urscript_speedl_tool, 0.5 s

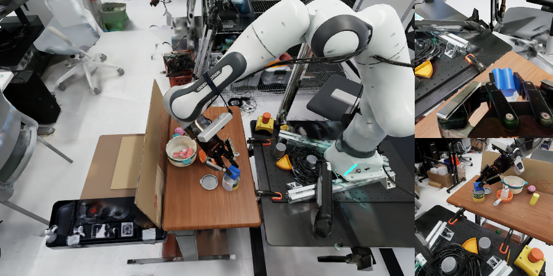R 88 720 439, 64 57 -52, -64 1 -77, 35. Camera 824, 0 78 63, 100 0 0

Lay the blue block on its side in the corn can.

speedl(in_tool([-0.033, 0.000, 0.023, 0.00, 0.00, 0.00]), a=5)
rq_move(254)
